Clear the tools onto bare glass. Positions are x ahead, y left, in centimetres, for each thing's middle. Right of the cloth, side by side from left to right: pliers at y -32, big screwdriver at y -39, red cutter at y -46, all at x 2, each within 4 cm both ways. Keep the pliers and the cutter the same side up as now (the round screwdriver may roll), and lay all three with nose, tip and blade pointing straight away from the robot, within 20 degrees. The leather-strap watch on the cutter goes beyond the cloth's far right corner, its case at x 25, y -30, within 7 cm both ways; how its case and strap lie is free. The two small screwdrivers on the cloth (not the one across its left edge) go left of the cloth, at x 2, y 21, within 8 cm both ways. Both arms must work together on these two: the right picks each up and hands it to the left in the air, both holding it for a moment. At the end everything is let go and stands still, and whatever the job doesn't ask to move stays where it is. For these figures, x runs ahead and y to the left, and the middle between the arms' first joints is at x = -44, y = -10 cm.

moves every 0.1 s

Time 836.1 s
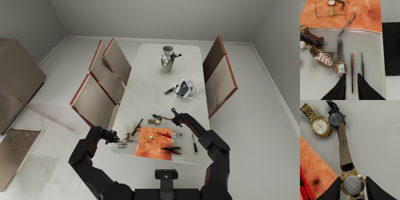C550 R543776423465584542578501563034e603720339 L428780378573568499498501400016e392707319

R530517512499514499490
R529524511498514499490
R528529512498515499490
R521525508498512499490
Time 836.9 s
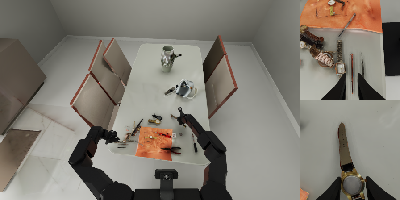C550 R557787431476584549591501542034e599724340 L428780378573568499498501400016e392707319

R501525498
R498525498
R495520497
R496519496
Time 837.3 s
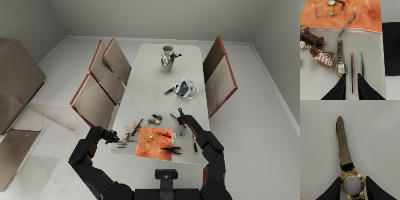C550 R557791433476584549591502541034e596724341 L428780378573568499498501400016e392707319

R498518496
R497519495
R496518495
R496518495
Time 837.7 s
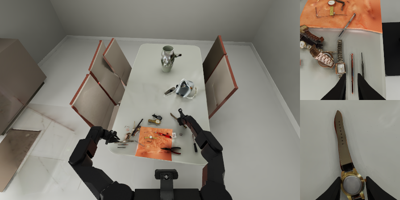C550 R558794433476583550591502541034e594725342 L428780378573568499498501400016e392707319

R496517495
R497515495498499498517
R496512495498499498517
R496510495499499498516
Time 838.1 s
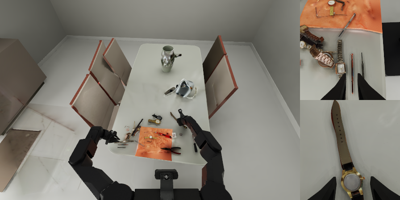C550 R558796433477584549591501541048e593725342 L428780378573568499498501400016e392707319

R495509495
R494509495
R495510494
R495508495
